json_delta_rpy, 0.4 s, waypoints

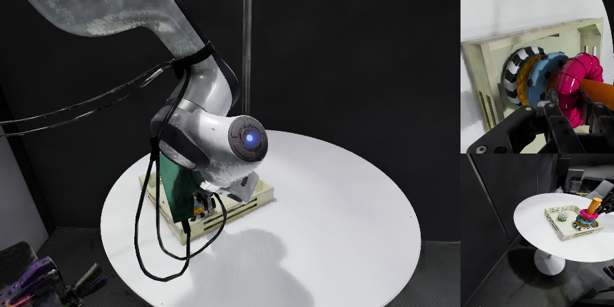R 528 16 121, 18 69 -70, 22 66 71, 26. Camera 183 -475 548, 61 63 -49, 72 -70 -1

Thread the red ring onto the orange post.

{"arm": {"position": {"x": 7.9, "y": 0.6, "z": -16.9}, "rotation": {"roll": 0.7, "pitch": -1.4, "yaw": 1.4}, "grip": 0.00}}
